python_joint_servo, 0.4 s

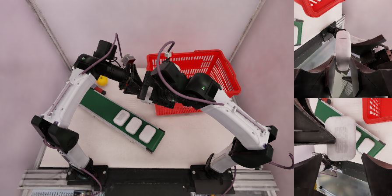R joints 57 88 113 -71 17 61, 212 -9 355, 60 41 -69, 1 -86 -50, 86. L joints -26 97 111 -66 50 -46, 260 21 354, 3 -85 -53, 3 -53 85, 27. Camera -140 -8 872, 56 2 -83, 0 -100 -2
right.servo_j([1.001, 1.535, 1.968, -1.235, 0.289, 1.057])
right.gripper.move(0.086)
left.servo_j([-0.450, 1.699, 1.943, -1.149, 0.880, -0.806])
left.gripper.move(0.027)

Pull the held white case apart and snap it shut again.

right.servo_j([0.867, 1.420, 1.897, -1.176, 0.005, 0.959])
right.gripper.move(0.087)
left.servo_j([-0.372, 1.537, 1.674, -0.913, 1.067, -0.857])
left.gripper.move(0.000)
